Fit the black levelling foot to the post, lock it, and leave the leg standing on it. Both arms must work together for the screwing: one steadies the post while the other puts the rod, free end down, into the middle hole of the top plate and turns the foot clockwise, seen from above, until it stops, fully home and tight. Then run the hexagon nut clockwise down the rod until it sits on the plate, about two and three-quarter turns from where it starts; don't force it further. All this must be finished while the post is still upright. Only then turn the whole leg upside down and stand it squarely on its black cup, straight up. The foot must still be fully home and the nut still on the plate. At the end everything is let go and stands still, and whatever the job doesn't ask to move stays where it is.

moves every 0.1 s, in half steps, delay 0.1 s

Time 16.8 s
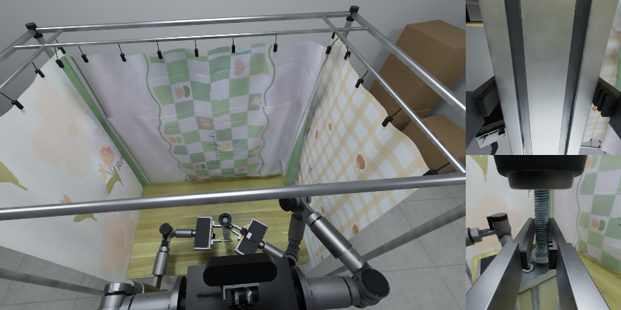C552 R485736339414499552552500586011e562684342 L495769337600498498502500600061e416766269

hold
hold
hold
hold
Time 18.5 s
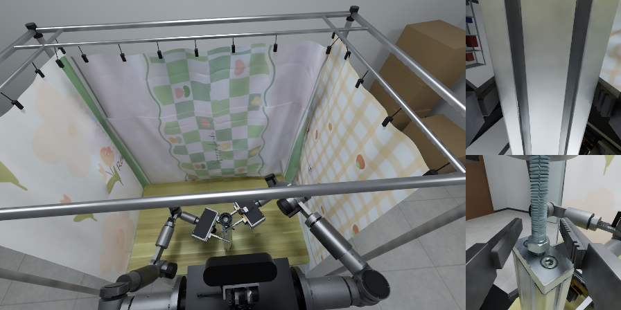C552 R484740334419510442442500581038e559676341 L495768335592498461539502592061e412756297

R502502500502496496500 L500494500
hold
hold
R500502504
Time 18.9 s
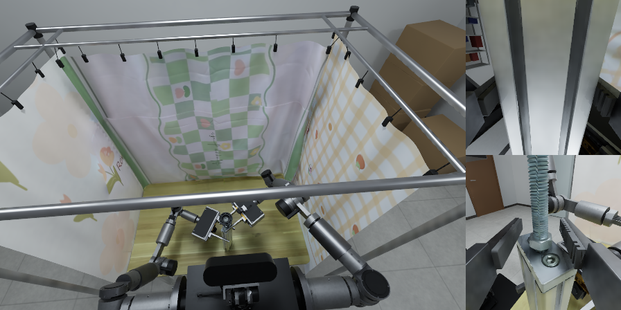C552 R484740333421511440440500580038e558676340 L495767335591498459541501591061e412755299

R500502504
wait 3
R500500502500506500473 L502500502500494500490
R500500502500512500473 L502500504500488500490
R497500508500546500482 L501502508500456500490
R495500514500578500493 L503502514500426500490
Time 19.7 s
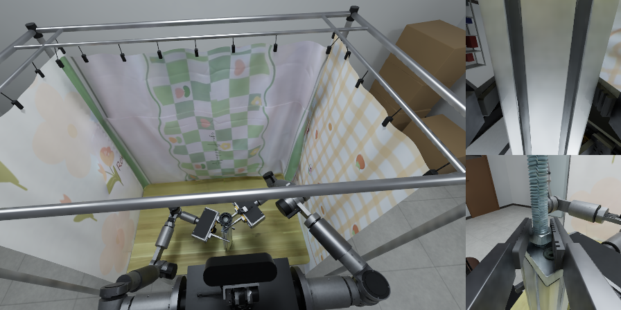C552 R484740334412510454454499589018e559671340 L495767337597499474526498596061e415759284

R497500518498598498493 L499506514496408500490
R501500520498608498493 L497504520498400500490
R505500516496594498504e525528518 L493504514496410498490
R507502513496580500500e508572521 L491506511498424498490
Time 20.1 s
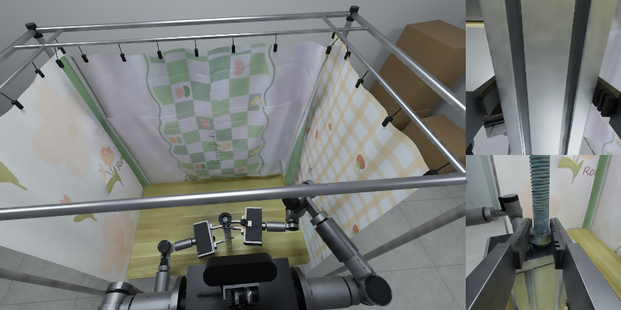C552 R483740338403512523523498597018e562665339 L494767340591498540460500591061e428764244

R505502508496544502490 L494504506498460500490
R504502502496512502490 L498504498496490500490
R500498502500500500504
hold
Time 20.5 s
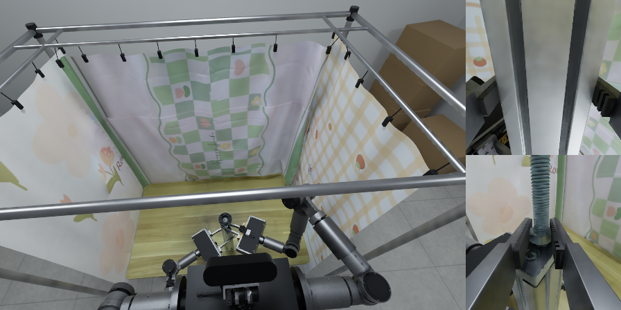C552 R483741339410512541541500591018e563672341 L494767340583498556444501583061e440757228

hold
hold
hold
R500498498504492502517 L500502500500506500490
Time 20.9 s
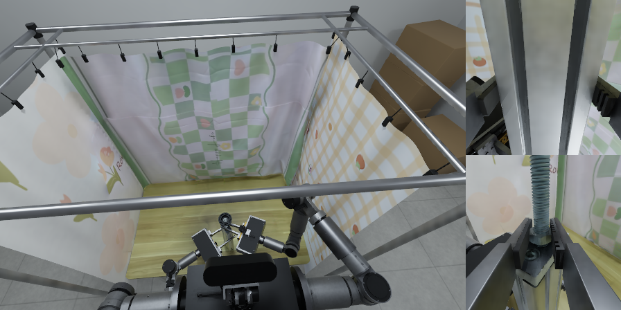C552 R483741339410512541541500591018e563672341 L494767341583499556444501583061e438758231

R498496498510484505517 L502502498500514500490
R497492492527452516510 L505498492502544500490
R497490488540422525500 L505496484502572500490
R503502484521404512500 L499492486504590500490
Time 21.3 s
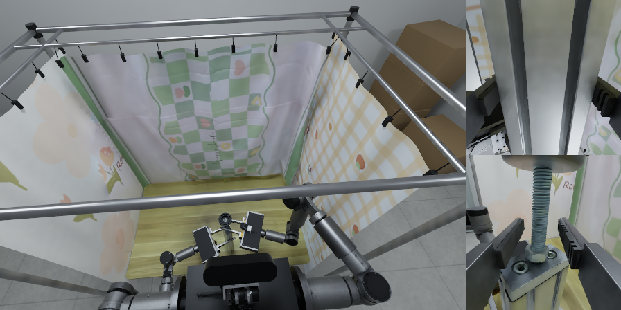C552 R483738338401495509510486599034e564672342 L495769338596499528472502596061e427762249

R503506480500394494500 L497490486502600500490
R507512484494406471500 L493492489502588500490
R505516488491422455500 L488486495504572500490
R503510492496458472500 L494488500502540500490
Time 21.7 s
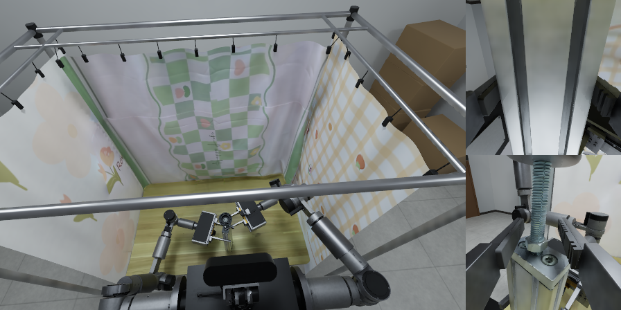C552 R484740335418509444444499583034e561675341 L494769335593498464536502593061e411760289

R500506496502488494500 L498490504500510500490
hold
hold
hold
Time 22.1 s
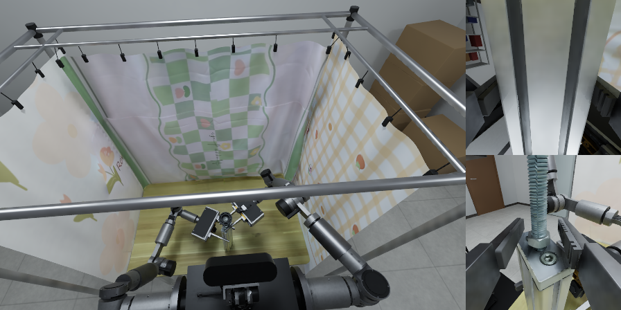C552 R484740334421512440439500579034e559676341 L494767335592498460540502592061e411755299

hold
R500500500500506500477 L502500502500494500490
R500502500500514500477 L502500504500488500490
R497500508500548500486 L501502508500456500490
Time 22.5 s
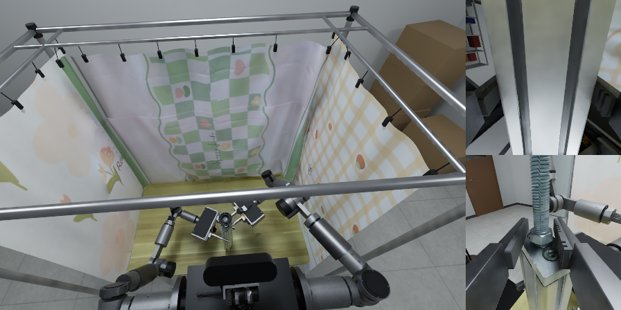C552 R484741333418511443443501582018e559673340 L494767335593499463537501593061e411758289

R495500514500578500493 L503500514500426500490
R499502518498598498493 L499504514496410498490
R503500520498608498493 L497504518498400500490
R507500517496594498504e525530518 L493506514496410500490
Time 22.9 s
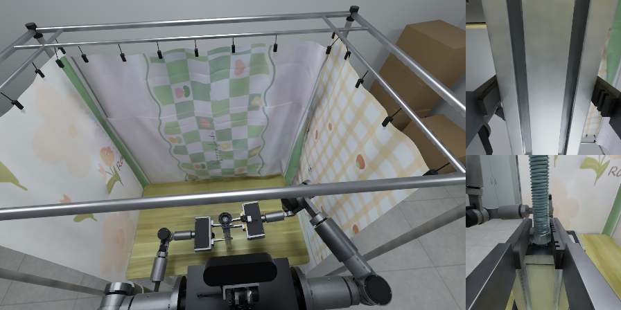C552 R483740338401511508508498600018e562665339 L495766340596499526474499596061e420765255

R507502513496578500500e505574518 L491504511498424498490
R505502510496544502490 L493504508498460500490
R504504504496512500504 L498504500496490500490
R500500500 Le510496499
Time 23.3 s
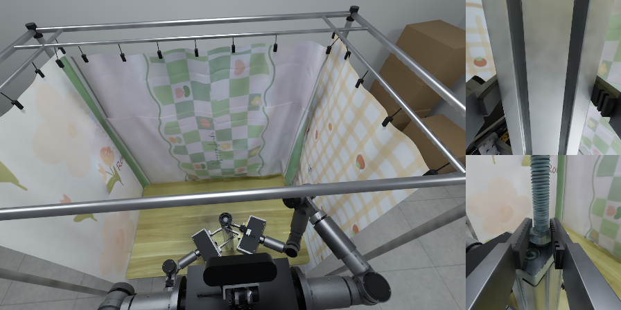C552 R484741339410512541541500591018e564672342 L494767341583499555445500583061e438758228

hold
hold
hold
hold
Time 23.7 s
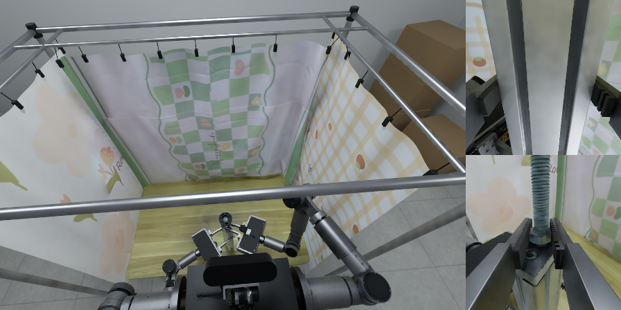C552 R484741339410512541541500591018e564672342 L494767341583499556444501583061e438758229

hold
R500498498506492502517 L500500498500506500490
R498496498514484507516 L500500496500514500490
R497490492533452518510 L503498492502544500490
R497486486546424529500 L505496486502572500490
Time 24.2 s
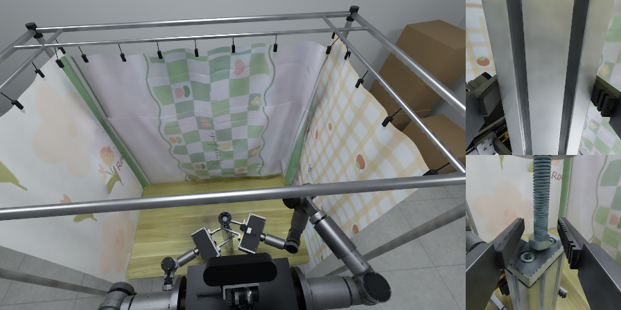C552 R483739339403500525525492596033e564673342 L495768339591498542458503591061e429761241

R503498482525404516500 L499494488504590500490
R506506478500392494500 L497492486504600500490
R505512486490406467500 L491486489504588500490
R505522482488422447500 L488488493502574500490
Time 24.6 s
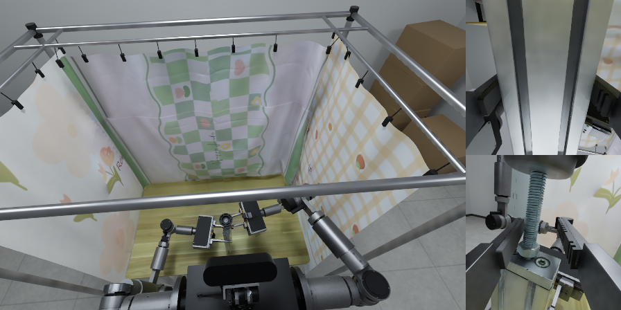C552 R484739335410500456456491589033e563676342 L494768336597498477523502597061e410762280

R503512490494458467500 L494488498502540498490
R500504496501488492500 L498488506504510500490
hold
hold
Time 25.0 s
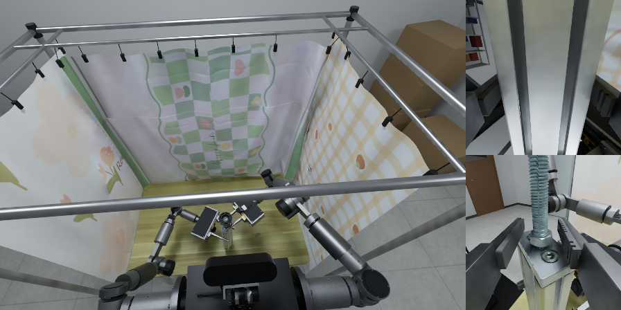C552 R484740334421511440439500580033e559677341 L494767335591499460540501591061e409754300

hold
hold
R500502500502506500477 L502498500500494498490
R500500502502512500477 L502500502500488498490
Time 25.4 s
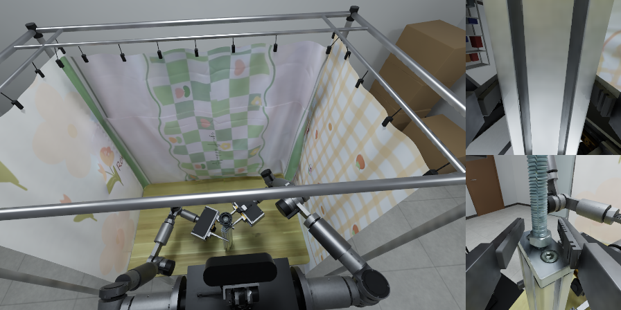C552 R485741333420511441440501580025e559674340 L494767335592499461539500592061e409757294

R497500508500548500486 L501502508500456500490
R495500514500580500493 L503500514500426500490
R499500518498598498493 L499504512496408500490
R503500518498606498494 L497506512496400500490
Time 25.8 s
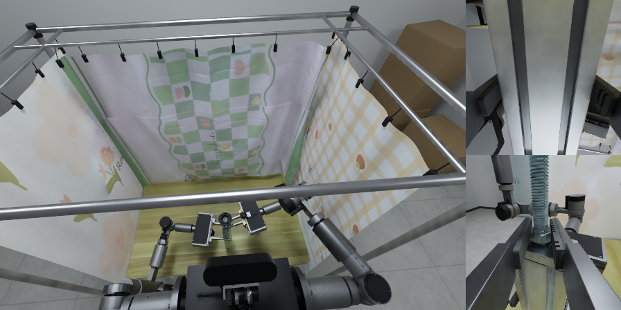C552 R483740337401511488488498599018e561666339 L494766339600499508492499600061e415764265

R505500514496594498504e525528518 L493504514496412498490
R507502513496580500490e508572521 L491504509498424498490
R505502510498544502490 L496504506498458500490
R504504502496512500504 L498504498496490500490
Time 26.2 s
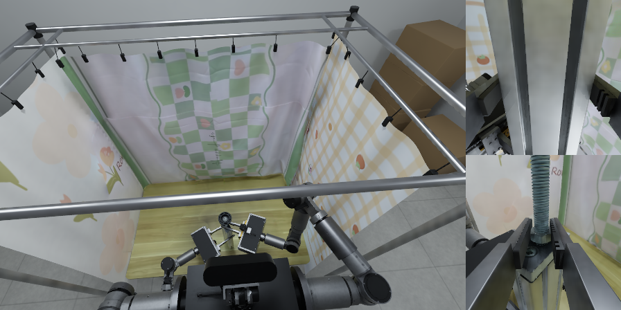C552 R484741339409512541541500591018e563670341 L493767340583499556444501583061e433760230

hold
hold
hold
hold
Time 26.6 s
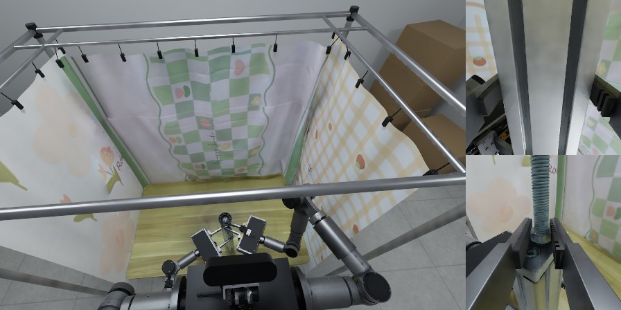C552 R484741339410512541541500591018e563672341 L493767340583499556444501583061e435759228

R500498500506492502517 L500500498500506500490
R500496498510484505517 L502500498500514500490
R498492494525452516510 L505500492502544500490
R495488488540422525500 L505498486502572500490
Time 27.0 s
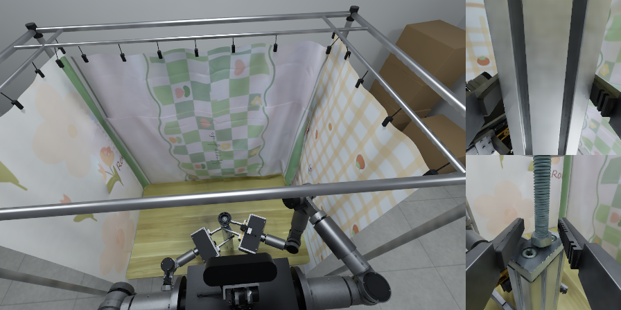C552 R483738339403501525525494597034e564672342 L494767339591498542458502591061e426762241

R501500482523404512500 L499494490504590500490
R504506478500394494500 L497490488504600500490
R505512484492406471500 L491484491504588500490
R505518484489422455500 L490488495502574500490
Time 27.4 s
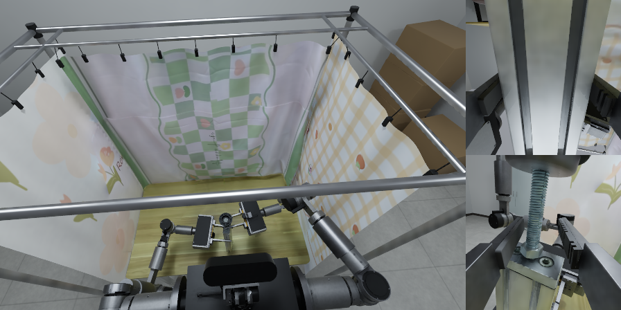C552 R484739335410502456456492589034e563674342 L494767336597498476524501597061e408762281

R503510492496458474500 L496490500502540500490
R500506494502488494500 L500486504502510500490
hold
hold
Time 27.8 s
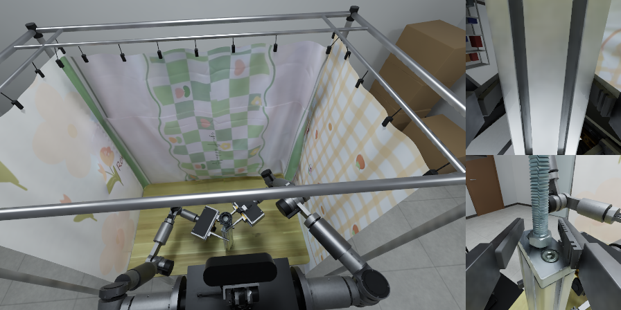C552 R485741334421511440439500580034e559677341 L494767335591499460540502591061e408754300

hold
hold
R500500502500506500477 L500500500500494498490
R500500502500512500477 L500500502500488498490
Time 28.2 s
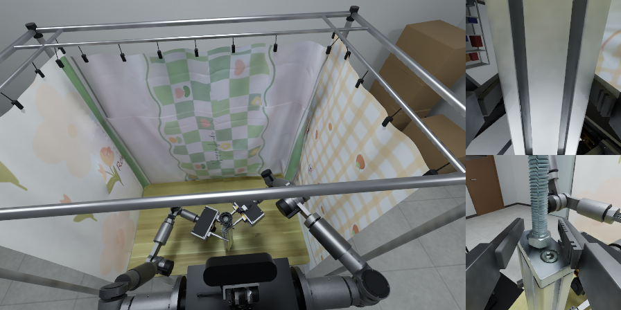C552 R485741333420511441441501580025e559674340 L494766336592498461539501592061e408756294

R497500508500548500486 L501500508500456500490
R495500512500580500493 L503500512500426500490
R499502516498598498493 L499504508496408500490
R503500518498606498494 L495508508496400500490
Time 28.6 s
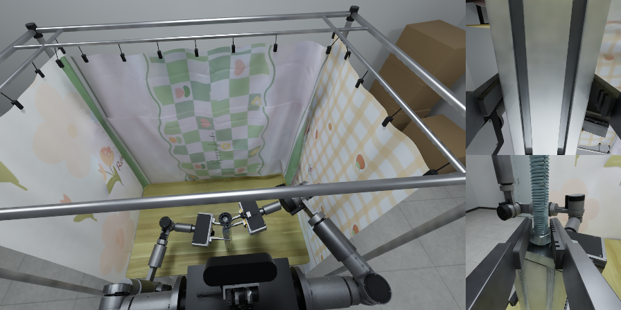C552 R483741336401511488488498599018e561667340 L494766339600499508492499600061e412764265

R505500516496594498504e523528516 L493502510498412498490
R505502512496580500500e503574518 L493502508498424500490
R503502510496544500500 L496504504498458500490
R504504502496512500500 L498504498498490500490
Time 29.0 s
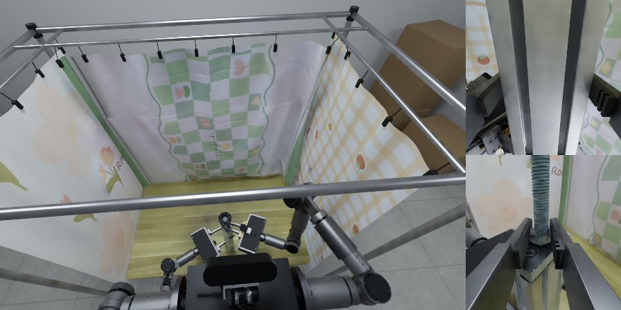C552 R484741338409512540541501591018e564670341 L493767339583499556444501583061e430761229

hold
hold
hold
hold
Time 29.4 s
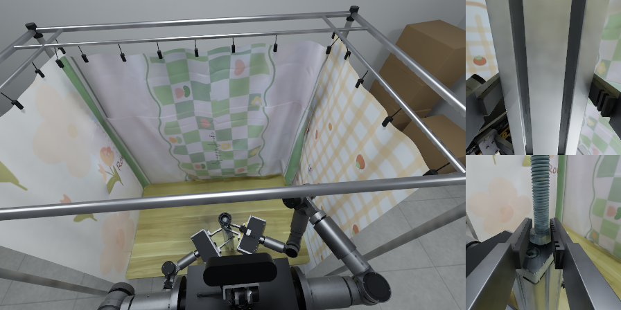C552 R484741338409512541541500591018e563672342 L493766340583499556444501583061e431760227

R500498500506492502516 L500500498500508500490
R498496500510484505516 L502500498500514500490
R497492492527452514510 L502498494500544500490
R495488486540422525500 L503498490500572500490
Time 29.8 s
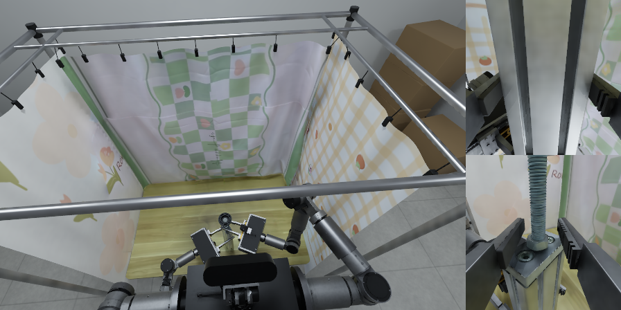C552 R483739339403502525525493597033e564672342 L494767338591499541459503591061e423762240

R501498486521404514500 L496494494504590500490
R503508480500392494500 L495490492504598498490
R505512486494406471500 L490484495504586498490
R505520482489422455500 L490490499500574500490
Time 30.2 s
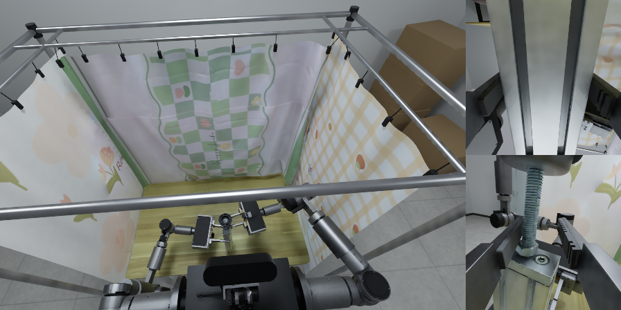C552 R484739336410502456456492589033e563675342 L493767336597498476524501597061e406762281

R501510492496458472500 L496488502502540500490
R500506494502488494500 L500488504500510500490
hold
hold
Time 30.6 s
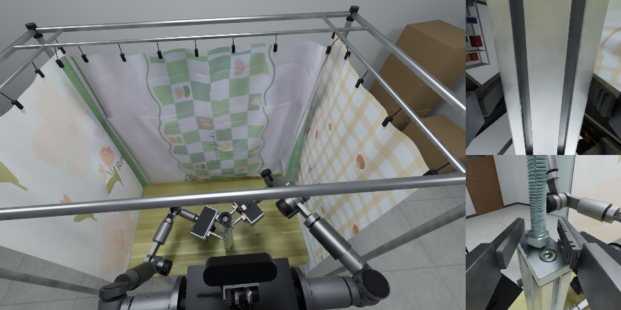C552 R484741334421512440439500580033e559677341 L493766335591498459541501591061e406753301

hold
hold
R500502500500506500478 L500500502500494500490
R500502500500514500478 L502500502500488500490
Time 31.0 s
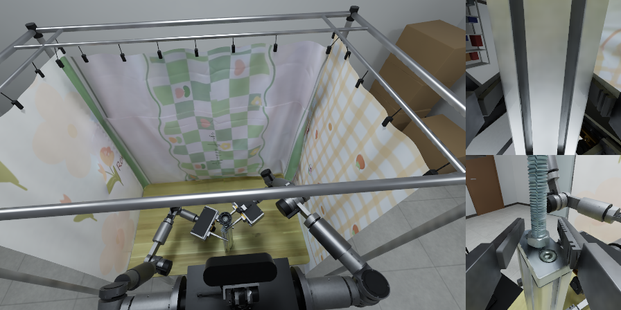C552 R484741334420511441440500580025e559674340 L493766336592498461539501592061e406756295

R500500506500548500486 L502502506500456500490
R497500514500578500493 L503500512500426500490
R499502518498598498493 L497504512496408500490
R503500518498606498494 L495508512496400500490
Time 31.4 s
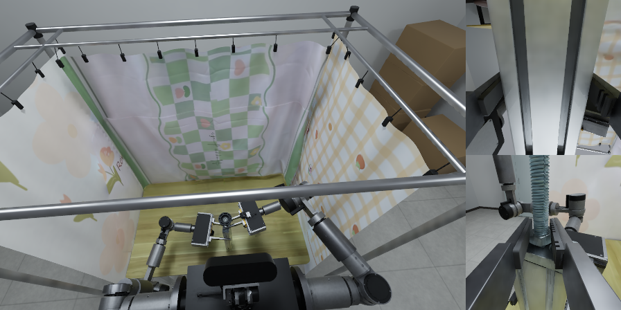C552 R483741337401510488488498599018e561667340 L494765339600499508492498600061e410764265

R507502515494594498504e525530518 L493504510498412498490
R509504513494580500500e505574518 L492508505496424498490
R507504509496544500500 L496504504498458500490
R504504502498510500500 L498504498496490500490
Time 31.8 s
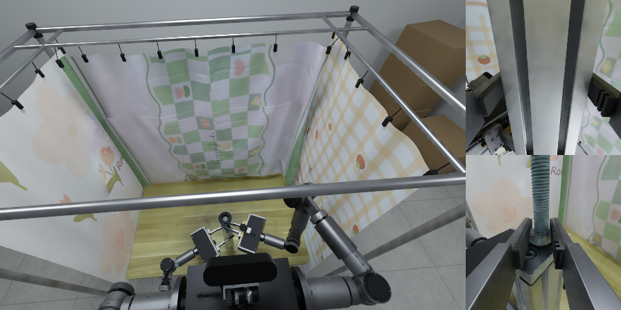C552 R484742339409512541541501591018e564671342 L493766340583499555445501583061e426762229

hold
hold
hold
hold
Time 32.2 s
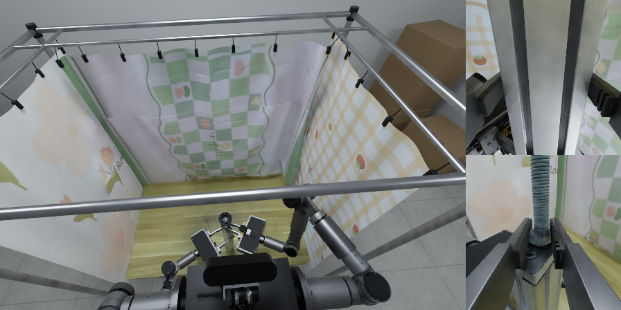C552 R484741339409511541541500591018e564673342 L493766340583499555445501583061e428761227

R500498498504494502517 L500500500500506500490
R498496498510486505517 L500500500500514500490
R497492492527452514510 L502500494502544502490
R497488486540422525500 L505498488502572500490
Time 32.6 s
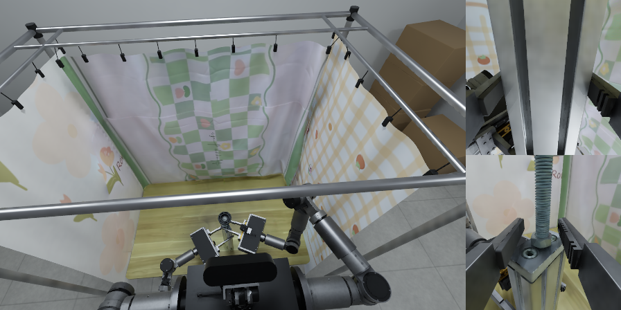C552 R483739339403502526525493596034e564673342 L494767339591499542458502591061e420763241

R501498482521402514500 L499494490504590500490
R503504480500392494500 L495490490502598500490
R505512484494406471500 L490484495504588500490
R505518482489422455500 L490484497504574498490
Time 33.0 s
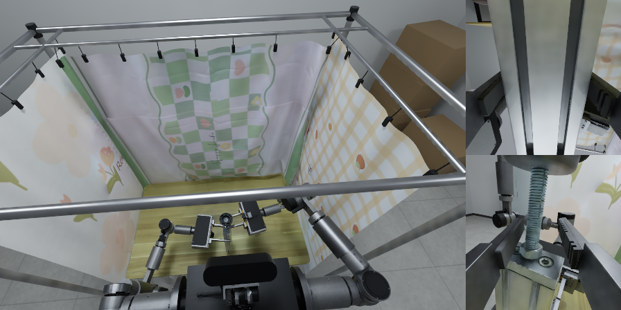C552 R484740335410503456456492589034e563675342 L493767336597499476524502597061e404762281

R503510490494458471500 L496486500502540498490
R500506494502488494500 L500486504502510500490
hold
hold
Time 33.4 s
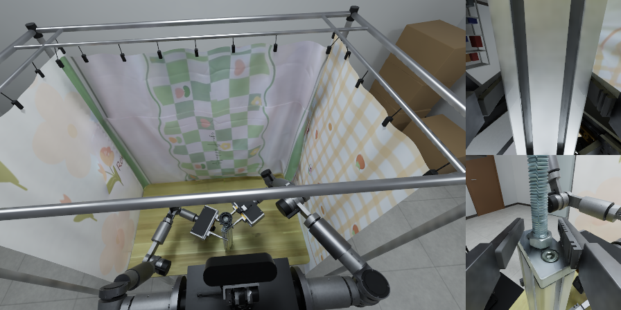C552 R484741334421512440439500579034e559677341 L493766336591499460540501591061e405753301

hold
hold
R500500502500506500477 L500500500500494500490
R500500502500514500477 L502500500500488500490
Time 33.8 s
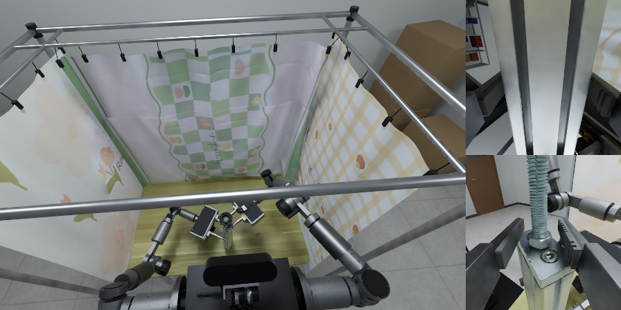C552 R485741333420511441440501580025e559674340 L493766336592499461539500592061e404756295

R497502508500548500486 L502502506498456500490
R497502514500578500493 L501500512498426498490
R499502518498598498493 L497504508496408498490
R503500518498606498493 L497506508498400500490
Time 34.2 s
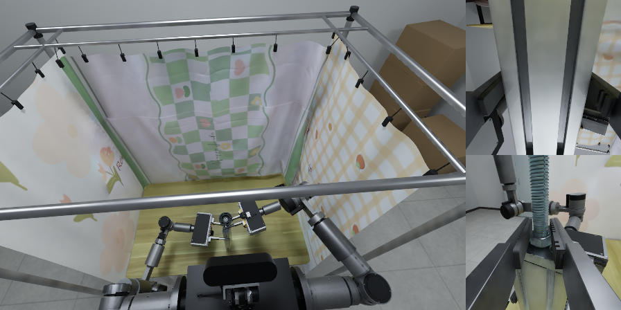C552 R483741337401510488488499599018e561667340 L493765339600499508492499600061e407764265

R507502517496594498504e525530516 L493504508498412500490
R509502515496580500500e505574518 L491502507498424500490
R505502508496544500490 L496504504498458500490
R502504502496512500490 L498504498498490500490
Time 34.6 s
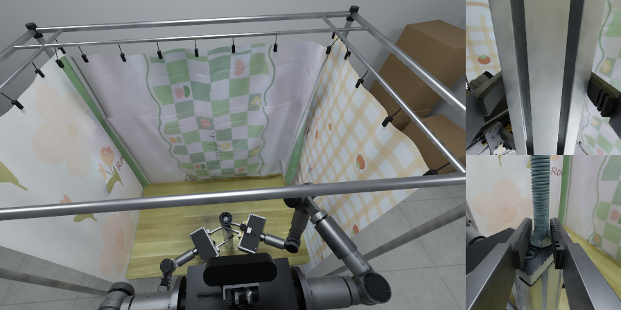C552 R484742339409512541541501591018e564671342 L493766339583499555445500583061e423762228

R500500502500500500504
hold
hold
hold
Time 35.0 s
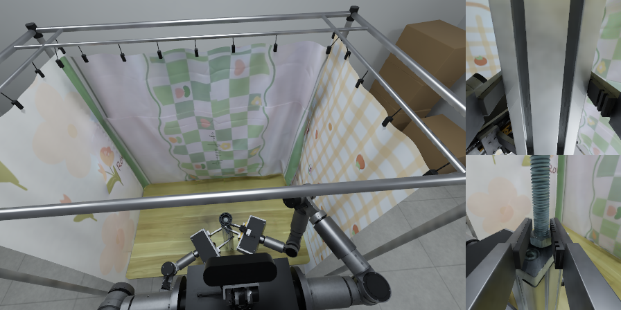C552 R484741339409512541541501591018e564673342 L492766340583499556444500583061e425761226

hold
R500498498506492502517 L500500500500506500490
R498498498510486505517 L500500500500514500490
R499492492525454514510 L502498496500544500490
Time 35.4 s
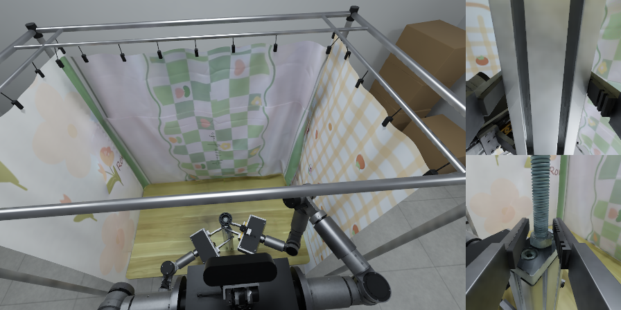C552 R484740339407508537537497593034e564673342 L492766340585499552448500585061e419763235

R497486486540422525500 L503498490500572500490
R501498484523402514500 L497492492502590500490
R503506480500392496500 L495490492502598500490
R505512484492406471500 L490490497502588500490
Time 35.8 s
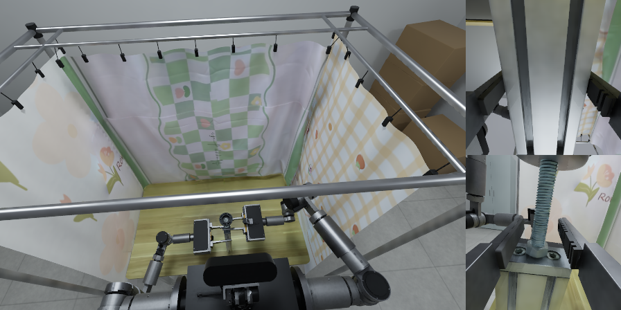C552 R484739337404496471472487595034e564675343 L493767336600499491509502600061e404763271

R505520482489422453500 L492484499504574498490
R503510492496458472500 L498486502502540498490
R502504494502488494500 L500486504502510500490
hold
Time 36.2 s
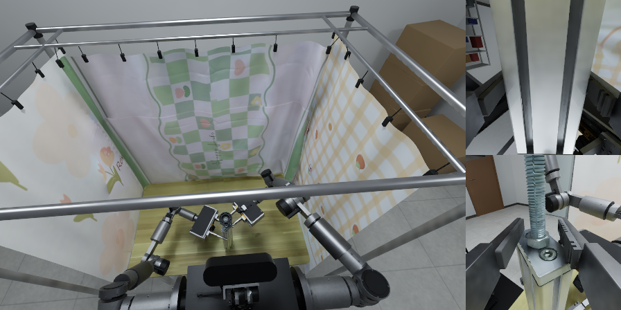C552 R484741334421511440439500580034e559677341 L492765336592499460540501592061e403753302

hold
hold
hold
R500502502500506500477 L500500500500494498490
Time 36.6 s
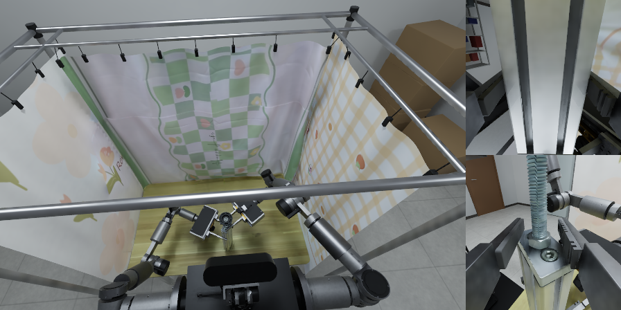C552 R484741334421511440439500579034e559675341 L492765336592499460540501592061e403754299

R500502502500512500477 L500500502500488498490
R497500508500548500486 L502500506498456500490
R495500514500580500493 L501500508498426500490
R499500516500598498493 L498504506496408500490
